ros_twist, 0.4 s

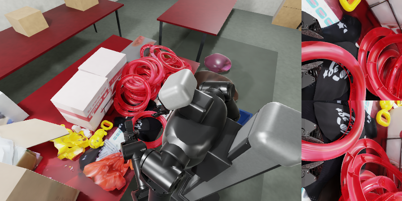R 363 -196 56, 64 29 -71, 42 -91 1, 41. L 395 30 51, 54 -45 -71, -64 -77 0, 51. Camera -45 357 1104, 38 -49 -79, -79 -61 0

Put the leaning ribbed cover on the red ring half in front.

right_twist: {linear: {x: -0.001, y: 0.001, z: 0.000}, angular: {x: 0.00, y: 0.00, z: 0.00}}
right_gripper: {position: 0.023}
left_twist: {linear: {x: 0.000, y: 0.000, z: 0.002}, angular: {x: 0.00, y: 0.01, z: 0.00}}
left_gripper: {position: 0.059}
